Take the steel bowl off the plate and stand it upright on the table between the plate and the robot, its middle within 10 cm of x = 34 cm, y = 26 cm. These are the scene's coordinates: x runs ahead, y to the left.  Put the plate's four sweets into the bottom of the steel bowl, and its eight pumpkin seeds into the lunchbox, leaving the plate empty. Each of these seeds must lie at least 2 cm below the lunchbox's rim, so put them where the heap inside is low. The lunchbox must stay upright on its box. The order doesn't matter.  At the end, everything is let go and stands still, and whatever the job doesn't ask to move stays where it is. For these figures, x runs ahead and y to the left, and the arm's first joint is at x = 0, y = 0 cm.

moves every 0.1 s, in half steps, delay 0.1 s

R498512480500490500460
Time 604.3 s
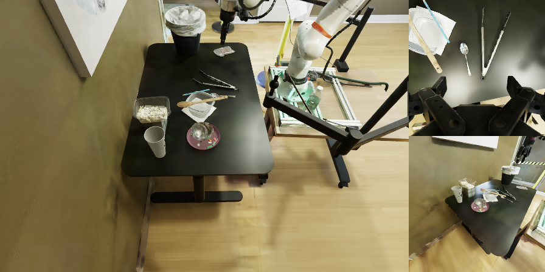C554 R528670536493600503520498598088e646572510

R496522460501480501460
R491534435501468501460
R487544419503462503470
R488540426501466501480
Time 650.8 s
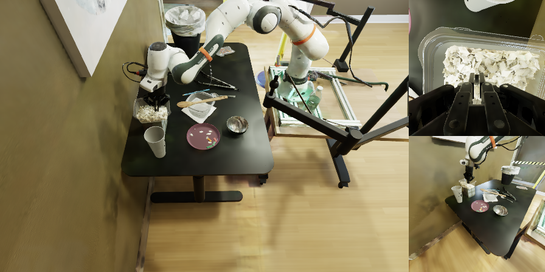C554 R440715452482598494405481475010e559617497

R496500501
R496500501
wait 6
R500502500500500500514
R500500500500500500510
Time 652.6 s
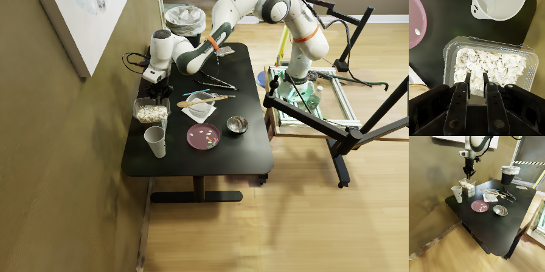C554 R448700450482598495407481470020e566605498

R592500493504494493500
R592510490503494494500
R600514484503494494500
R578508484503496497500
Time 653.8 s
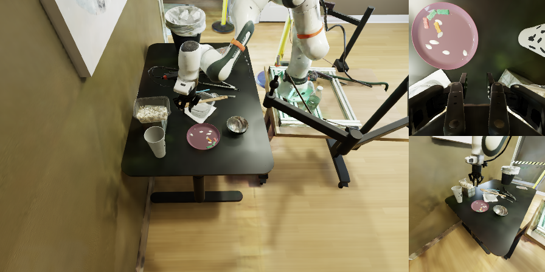C554 R481710443491599497409490459032e579591498

R552540482506496500500
R553542481506494503500
R560550479507494502500
R547538483504496502500
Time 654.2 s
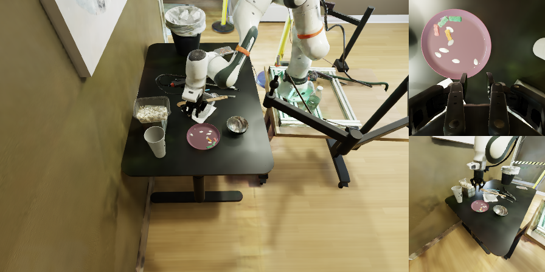C554 R490718441492600498410492456032e580591497

R547542483504496502500
R546546482504494502500
R553556481506492500500
R540546482504494502500
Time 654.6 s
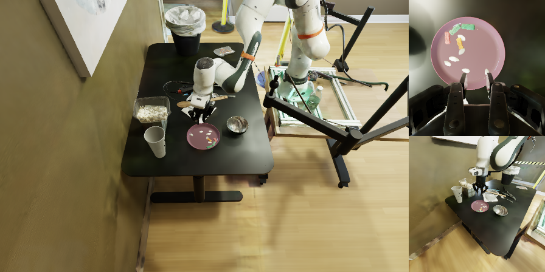C554 R498725439494600499412494454032e580591496

R533556480504494502500
R529568481504494502500
R529580481504494499500
R520568481
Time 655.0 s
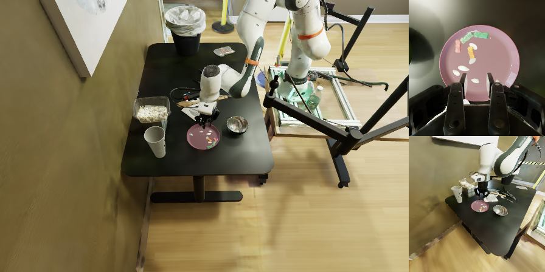C554 R506733438495600500413496450032e579592494

R511566482503496500500
R501560483501496501500
R498556483503494503500
R496552484
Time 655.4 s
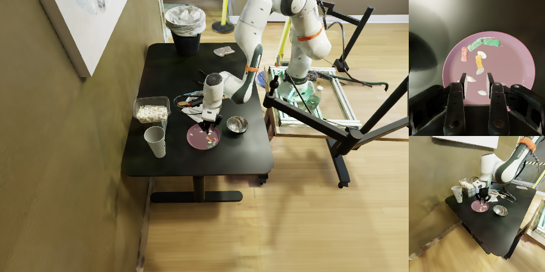C554 R510742438497600501414498448032e576596492

R494544481
R489538483501498501500
R486532483
R484530482503498503500
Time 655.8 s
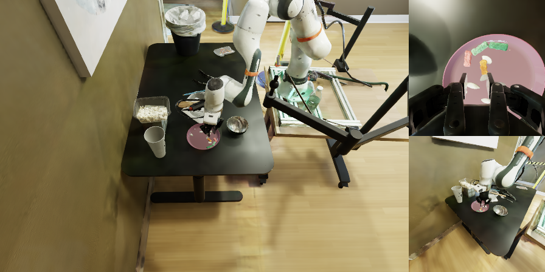C554 R512748438497600501415498447032e573599490

R481530482
R482530481
R482530481501498501500
R482524481
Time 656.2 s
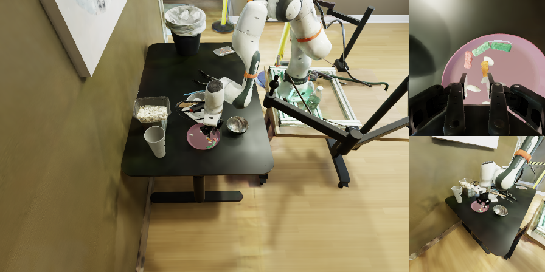C554 R512751438498600502415499447032e572600489

R481518480
R479514481
R481512482
R482510484
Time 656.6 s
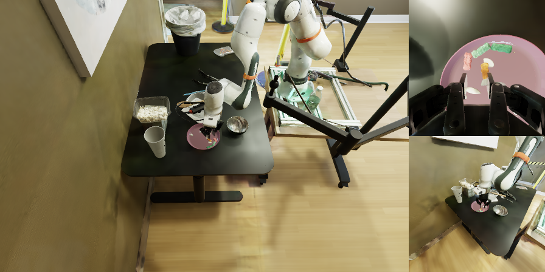C554 R511752438498600501415499447032e571602489

R484510482
R486510485
R492510488
R496506493
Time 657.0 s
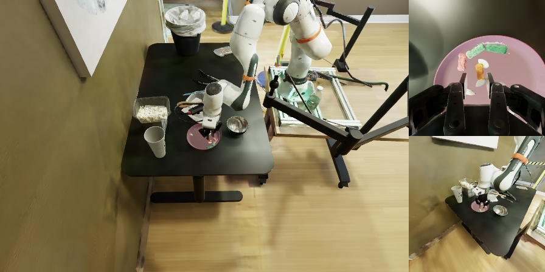C554 R510753436497600501416498446032e570603489

hold
hold
R503496503
R504496504
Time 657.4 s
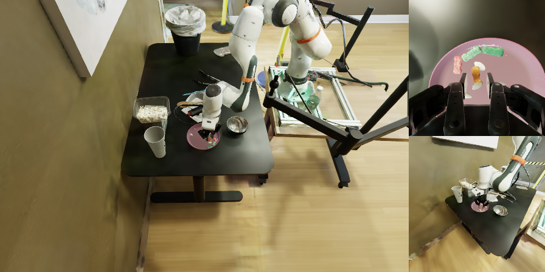C554 R509754435497600501416498446032e569604488

R504496504
R503496503
R503494503
R501494501
R501494501
R501494501
R500498500
R497504497
R497508497
R497512497
R497516497
R499520499
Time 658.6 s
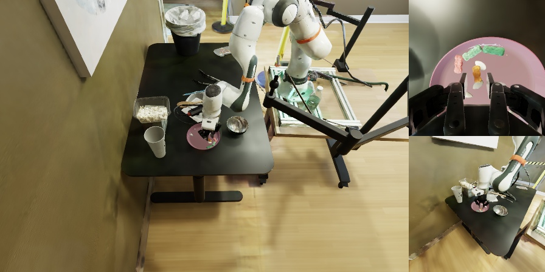C554 R509754436497600502416498446032e570604488

R499522499
R499526499
R496526498
R496526498
R494522497
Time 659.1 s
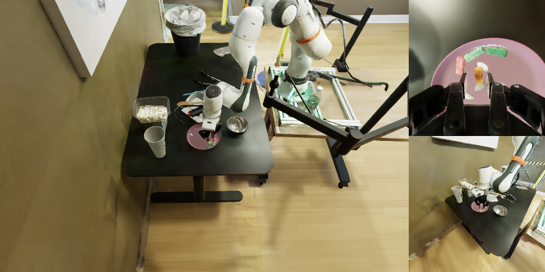C554 R510755436497600503416499446032e569605488

R493520496
R492518494
R490516495
R490516495
R490516495
R492516494
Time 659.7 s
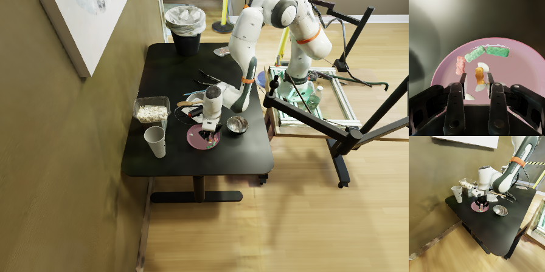C554 R510756436497600503416499446032e569606487

R495512494
R496506496
hold
hold
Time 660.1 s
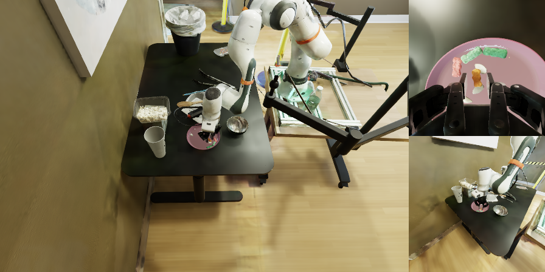C554 R509758435497600502416499446032e568607487

hold
R501502501500500500467
R501502501500500500467
R503502503500500500471
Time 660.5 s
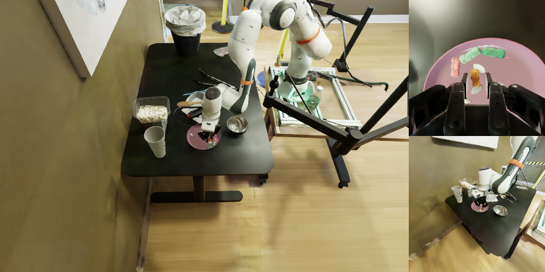C554 R508757435496600502416498446024e568607487

R504504504501500499481
R505504506501500499490
R506504503501500499491
R504504504501500499491
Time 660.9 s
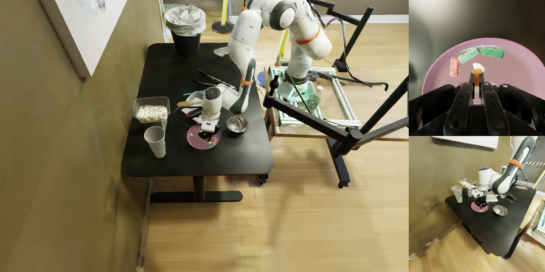C554 R508757435496600502416498446009e568607487

R504504504
R504504504
R504504504
R504504504
R504504504
R504504504
R504504504
R504504504
R504492504
R504480504
R504446504
R506414503
R511372506500506500491
R518338505497512500491
R518360508496510501491
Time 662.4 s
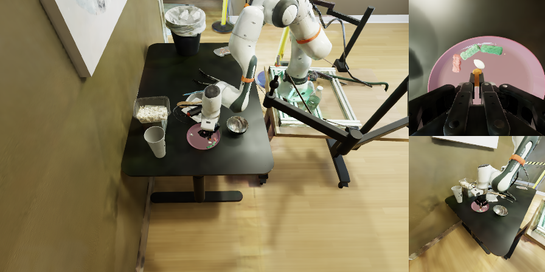C554 R508749435497600504415499448009e572602488

R542382521496512501491
R565408532496514498491
R584422540496518498491
R568434532496516498491
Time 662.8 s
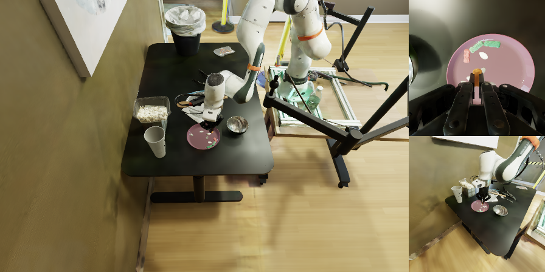C554 R512738438497600503412499452009e578593492

R571442535496516501491
R577450535494518503491
R586456540493520504491
R570458534493516504491
